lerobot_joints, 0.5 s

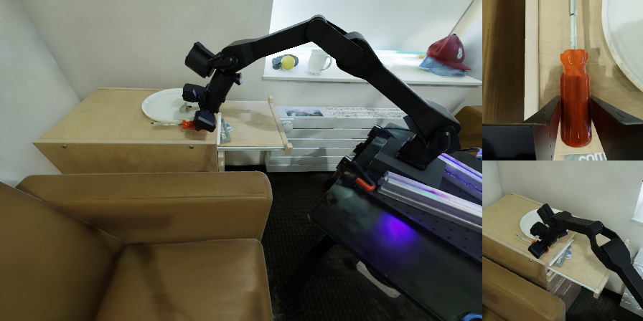R joints 29 154 130 -39 -10 -16, 525 319 69, 32 36 -87, 74 -68 -1, 25. Camera 82 576 421, 48 -51 -71, -69 -72 5
{"j1.pos": 28.6, "j2.pos": 153.9, "j3.pos": 130.2, "j4.pos": -39.0, "j5.pos": -9.7, "j6.pos": -16.3, "grip.pos": 29}

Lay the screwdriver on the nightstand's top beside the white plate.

{"j1.pos": 28.4, "j2.pos": 154.1, "j3.pos": 128.2, "j4.pos": -36.5, "j5.pos": -10.1, "j6.pos": -16.3, "grip.pos": 0}
